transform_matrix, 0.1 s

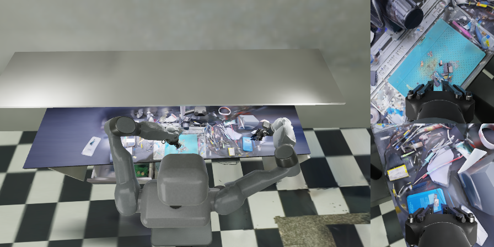R 467 -559 56, 11 31 -95, 94 -35 -1, 20. L 413 10 49, 10 -11 -99, -76 -65 0, 21. Camera -81 -47 1355, 47 0 -88, -1 -100 -1
right matrix: 0.329 0.938 0.107 0.467 0.886 -0.346 0.309 -0.559 0.327 -0.006 -0.945 0.056; gripper: 0.020
left matrix: 0.642 -0.760 0.101 0.413 -0.752 -0.650 -0.114 0.010 0.152 -0.003 -0.988 0.049; gripper: 0.021

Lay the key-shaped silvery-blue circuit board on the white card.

right matrix: 0.329 0.938 0.107 0.467 0.886 -0.346 0.308 -0.559 0.326 -0.007 -0.945 0.056
left matrix: 0.792 -0.601 0.110 0.409 -0.594 -0.799 -0.086 0.008 0.140 0.003 -0.990 0.045; gripper: 0.019
